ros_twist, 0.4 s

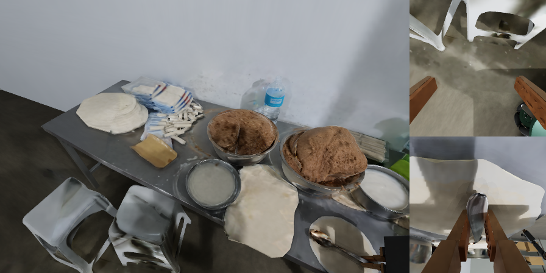R 421 -482 20, 27 44 -86, -87 50 -2, 11. L 369 419 -216, 39 0 -92, 0 -100 0, 72. Base. Camera 268 -1 690, 72 0 -70, 0 -100 0

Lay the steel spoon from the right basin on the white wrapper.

right_twist: {linear: {x: -0.001, y: 0.000, z: -0.002}, angular: {x: 0.00, y: 0.00, z: 0.00}}
right_gripper: {position: 0.026}
left_twist: {linear: {x: 0.000, y: 0.000, z: 0.000}, angular: {x: 0.00, y: 0.00, z: 0.00}}
left_gripper: {position: 0.072}
cmd_vel: {linear: {x: 0.000, y: 0.000}, angular: {z: 0.000}}
